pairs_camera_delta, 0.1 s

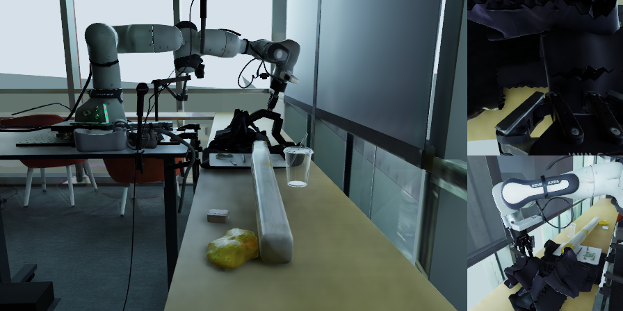R 166 -202 1819, -32 92 23, 3 -23 97, 31. Camera 365, 0 -98 -22

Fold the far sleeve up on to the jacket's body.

position x=-3 y=-1 z=+0 rotation rx=-0.4 ry=-2.4 rz=-0.3 grip=-31
